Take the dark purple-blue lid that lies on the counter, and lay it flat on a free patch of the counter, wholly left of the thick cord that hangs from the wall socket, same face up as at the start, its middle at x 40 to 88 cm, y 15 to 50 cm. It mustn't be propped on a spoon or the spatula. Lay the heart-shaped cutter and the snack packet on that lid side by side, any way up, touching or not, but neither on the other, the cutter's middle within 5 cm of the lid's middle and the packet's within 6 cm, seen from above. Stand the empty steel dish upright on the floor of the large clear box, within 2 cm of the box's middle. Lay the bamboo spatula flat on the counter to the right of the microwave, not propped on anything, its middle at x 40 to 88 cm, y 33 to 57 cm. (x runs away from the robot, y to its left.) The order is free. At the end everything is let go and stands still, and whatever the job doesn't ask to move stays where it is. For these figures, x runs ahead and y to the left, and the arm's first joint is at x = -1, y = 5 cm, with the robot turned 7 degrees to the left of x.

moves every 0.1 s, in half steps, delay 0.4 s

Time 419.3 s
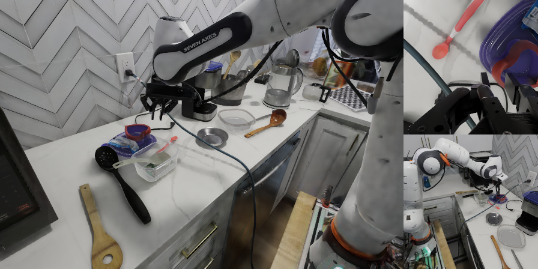C532 R463592422477596515405481476026e574499348

R621510484492524516500
R618512490493522517500
R615512492493522517500
R616512493493522517500
R616512493493522517500
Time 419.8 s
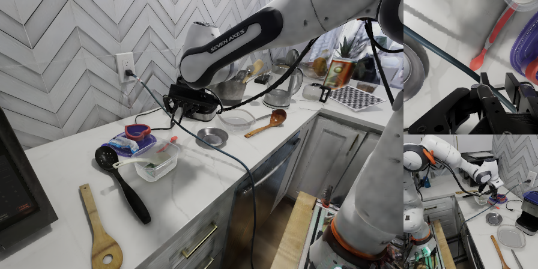C532 R482593421472595515404473492026e586493340

R613510491493520517500
R613508491493520517500
R614506489493522517500
R609506489493522517500
R610506488495522518500
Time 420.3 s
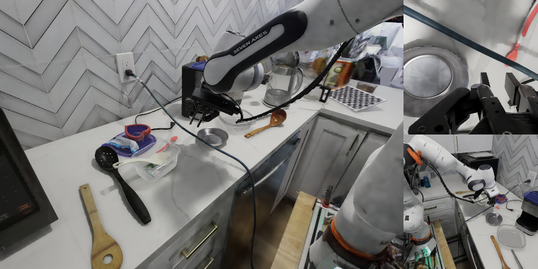C532 R500597423466593516407465507026e595491333

R607506486495520518500
R599506484495518518500
R578504484496514516500
R565506484497512514500
R554508488498510512500
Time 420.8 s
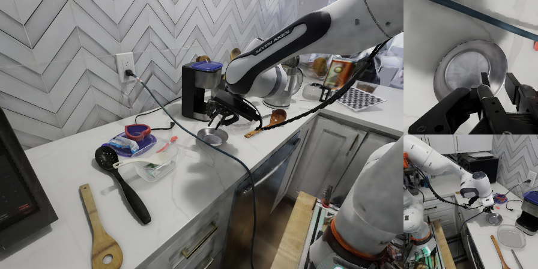C532 R520600424461590518412458523026e604490327

R547510488497510510500
R541508490497508510500
R534506491497508510500
R531504492500506509500
R529504492500506509500
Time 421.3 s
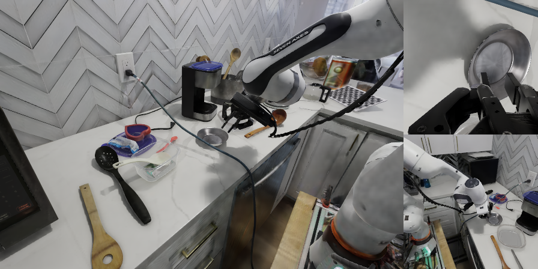C532 R530602423458589519416454530026e609490323

R529504492500506509500
R530506491500504509500
R523502491500504509500
R516500490499502506500
R510498489499500506500
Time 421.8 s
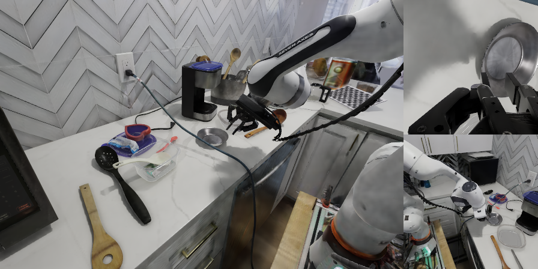C532 R533603423457588520418453534026e611490322

R508498489499500506500
R508498489499500506500
R508498489499500506500
R507498490
R503496490
R499496493
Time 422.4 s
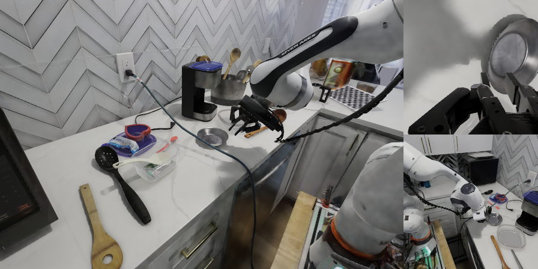C532 R535604423457588520419452535026e612491322

R496498495
R496500498
hold
hold
hold
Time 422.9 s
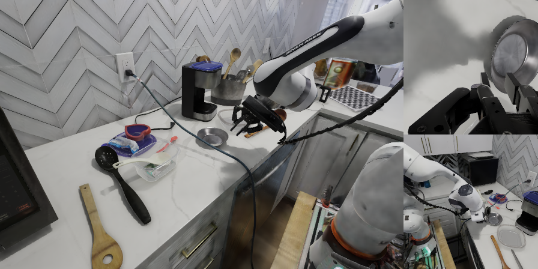C532 R536603422454587520421450535026e614491320

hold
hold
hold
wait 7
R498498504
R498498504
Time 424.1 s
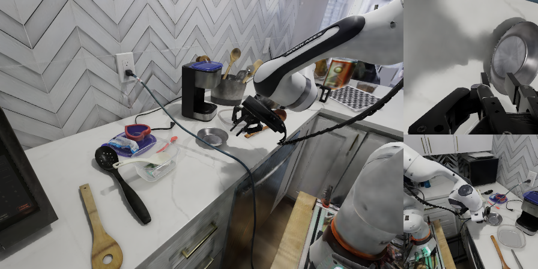C532 R536603422454587520421450535026e614491321

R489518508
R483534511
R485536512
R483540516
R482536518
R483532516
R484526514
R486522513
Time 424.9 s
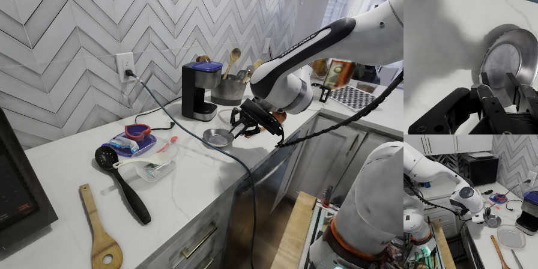C532 R534608422454587518421450535026e611490325

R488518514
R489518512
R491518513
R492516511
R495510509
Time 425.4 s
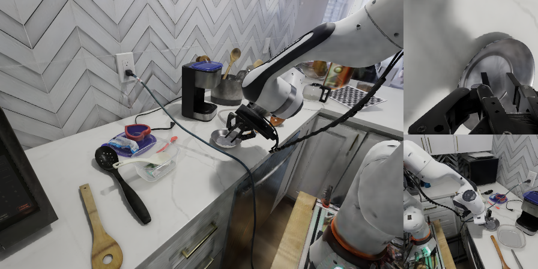C532 R532613424454587518420451535026e606490331

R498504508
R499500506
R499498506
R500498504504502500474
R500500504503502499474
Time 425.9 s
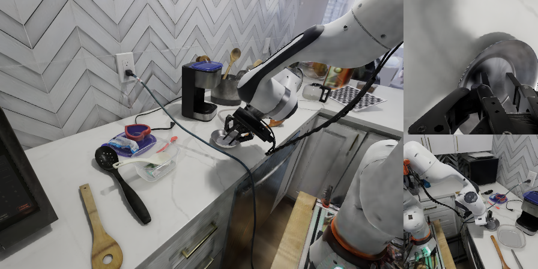C532 R531615424454587518420451535026e604490333

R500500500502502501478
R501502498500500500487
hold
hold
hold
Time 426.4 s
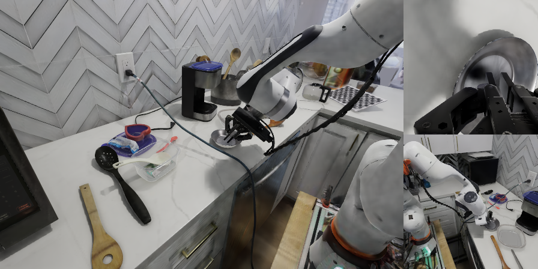C532 R530615425454587520421450535004e603490334

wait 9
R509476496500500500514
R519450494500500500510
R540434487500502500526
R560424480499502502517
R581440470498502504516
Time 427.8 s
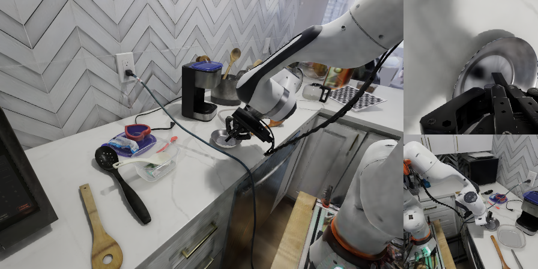C532 R530615425454587520420450534003e605490332

R590458466498502504506
R571474467
R554502470
R540522476
R532528483
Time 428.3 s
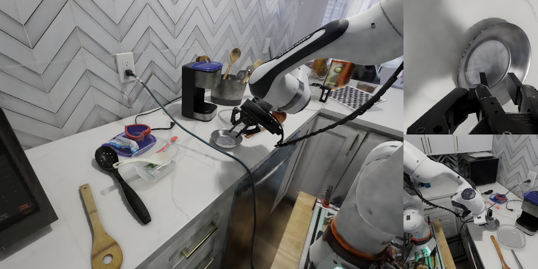C532 R541606425454586520421450534029e613491325

R517530493
R500526500
R490524506
R487524507
R488524510
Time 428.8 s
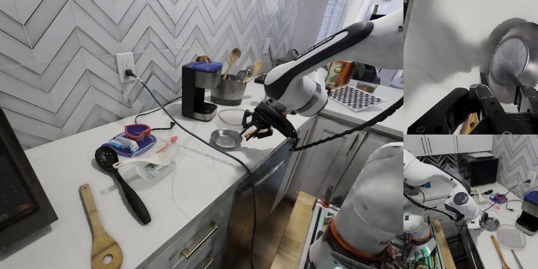C532 R548609421454587519421450535028e617491320

R489520512
R490518515
R489516517
R491508518e472496519
R493502519e476496512
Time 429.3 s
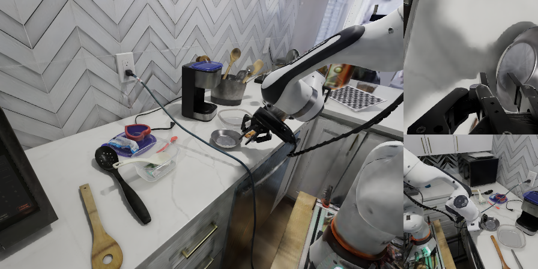C532 R546613421454587519421450534028e616491324

R495498518
R496496516
R496496516501502498472
R497496514501502498472
R498496512501502498475
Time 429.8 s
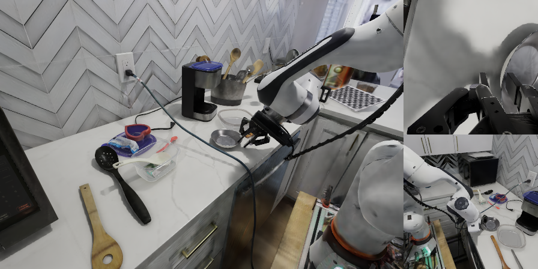C532 R545616421453587519421450534028e614491327

R500498509501502498484
R500500504500502500494
R503504499498502499495
R504504497498502499495
R504504497
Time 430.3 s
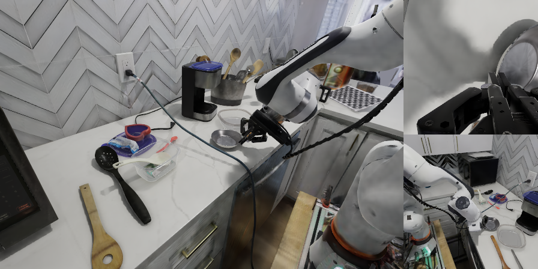C532 R545615423454586520421450534005e613491327

R502506496
R502506496
R502506496
R502506496
R502504496
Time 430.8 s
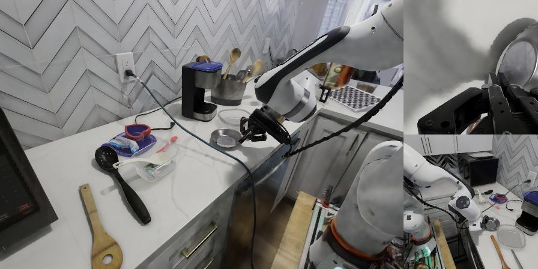C532 R545615423454586520421450535005e612490327

R502504496
R502504496
R502504496
R502504496
R502504496
R502504496
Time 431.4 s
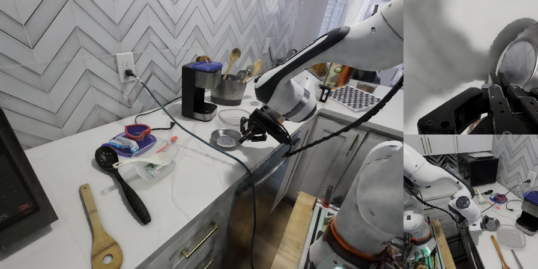C532 R545615423454586520421450536005e612490327

R497478485
R492454471
R493416478
R496380487500500500495
R510362523502502501495
R520354560502504501496
R518386557
R510424541
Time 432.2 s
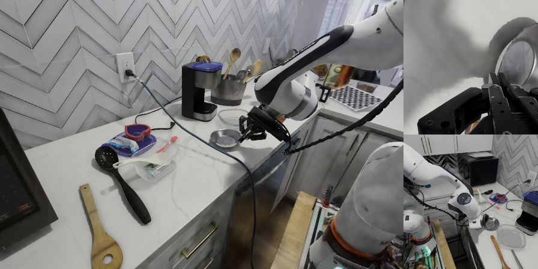C532 R544610421458589518419454537004e612491322

R500454518
R495470506
R493472505
R495470506
R495472506
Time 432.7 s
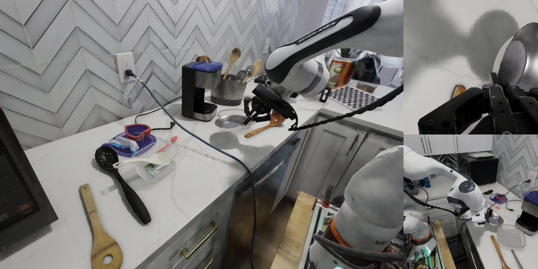C532 R547596428458589519420454539004e614491315

R496478503
R498486499
R500492496
R502496496
R502500496
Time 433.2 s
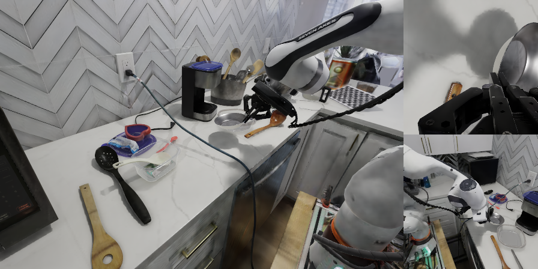C532 R546593429458589519420454538004e614492315

R504502497
R504504497
R504504497
R502504496
R502504496
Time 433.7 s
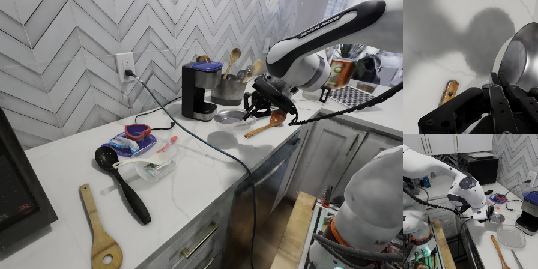C532 R546591429457588520420453538004e615492314

R501504498
hold
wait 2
R508486527501502498497
R518474552499504497497
R523462573499504497497
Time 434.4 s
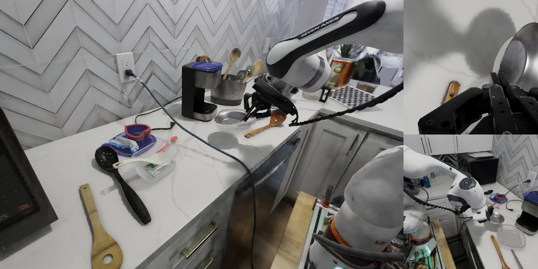C532 R546592429458589519420454538004e614492314

R526464593496504495497
R527472604494504495497
R524484610494504495497
R524502614495504493497
R523518616495502493497
R523526611493500492497
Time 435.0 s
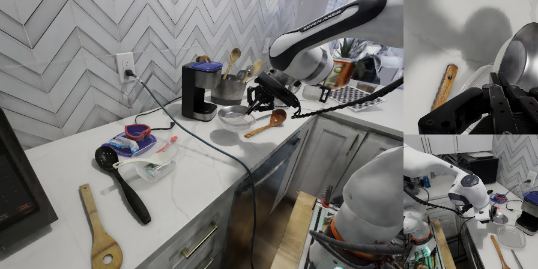C532 R552585439459589521421454540004e612491319

R516552594495498493497
R510572575496498495497
R502584557
R495562545
R491554538
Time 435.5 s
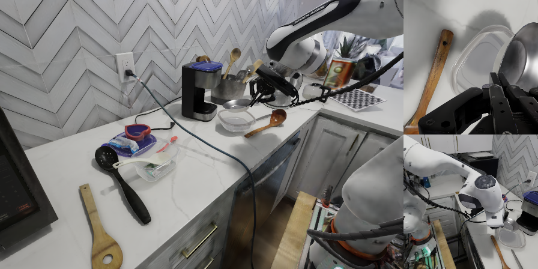C532 R557587454463591521421458544004e607490329

R488544532
R488542528
R487540525
R486538522
R487534520
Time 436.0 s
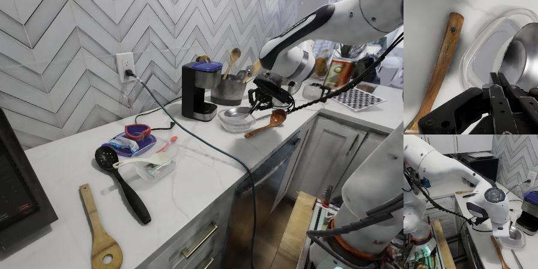C532 R559600458465592518420461546004e601491340

R486530518
R487528516
R487528516
R488528514
R488524514
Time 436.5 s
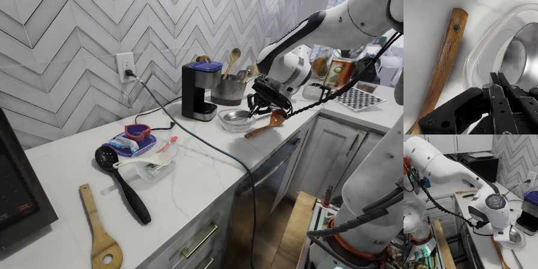C532 R559604459465592518420461545004e599492343

R489518512
R489512512
R489512512
R489512512
R489512512
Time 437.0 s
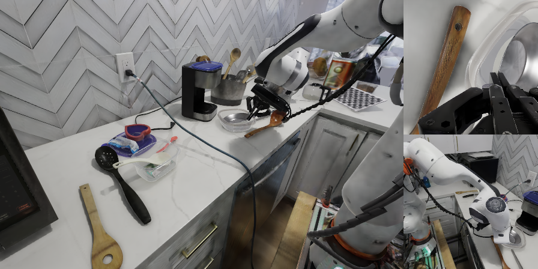C532 R559607459465592518420460545004e598492345

R491510509
R495508506
R497506505
R501506503
R501506503
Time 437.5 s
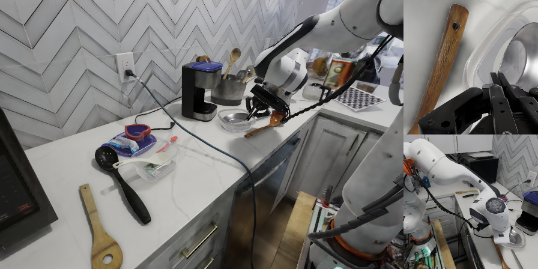C532 R558608460464591519420459544004e597492345

R501506503499500497519
R501504503499500497519
R501504503499500497517
R500496504501500498508
R498488504
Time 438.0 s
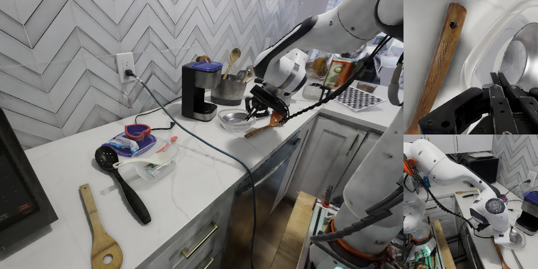C532 R557608461464591520420458544005e597493346

R500488500
R501490498
R503494495
R501494494
R501494494
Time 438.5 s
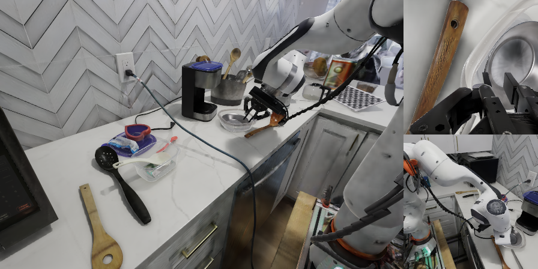C532 R557609461464591520420459544022e596493347

R501496494
R504474493
R507450490
R512414486
R516384482
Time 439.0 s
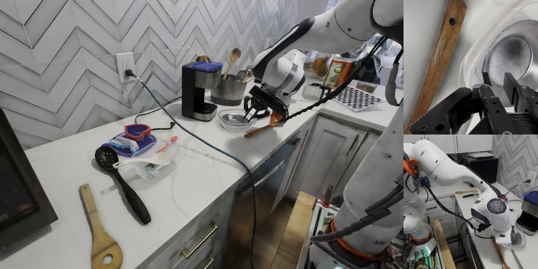C532 R557608462465591520419460543022e597493345

R519364481495500504540
R523356483495500504540
R519398485496500503540
R513444489496500500540
R506484492496500500540
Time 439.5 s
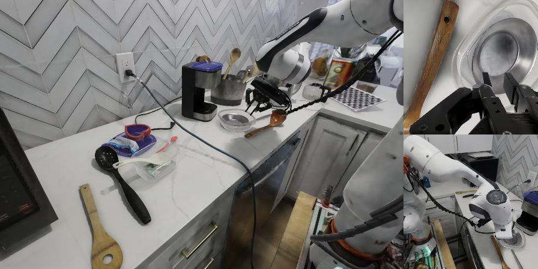C532 R558594461465591521419460543025e601491340

R502506496494498499535
R503510499494498499526
R502510501494498499518
R503508504496500498509
R501504507
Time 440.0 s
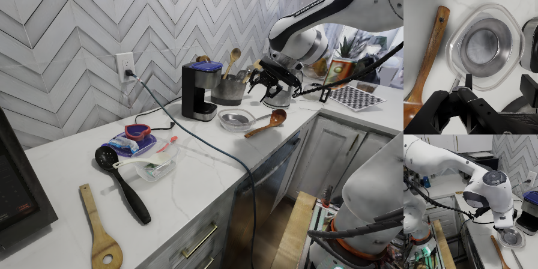C532 R561580459464591522420458543069e606490332

R499500506
R498498504
R497496501
R497498501
hold
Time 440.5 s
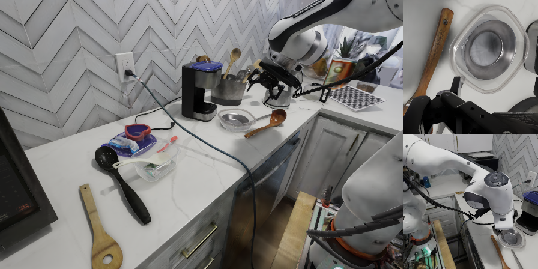C532 R561582459465591519420460544087e606490333

hold
hold
hold
hold
hold
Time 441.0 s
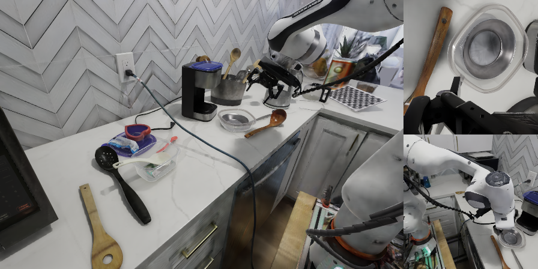C532 R561581459465592519420460544087e605490333

hold
hold
hold
hold
hold
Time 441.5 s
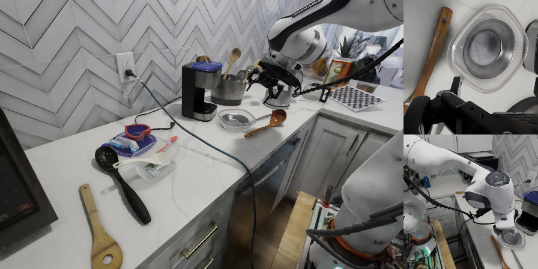C532 R561581459465592519420460544087e605490333

hold
hold
hold
hold
hold
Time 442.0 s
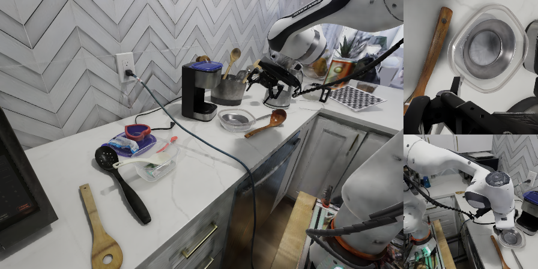C532 R561581459465592519420460544087e605490333

done
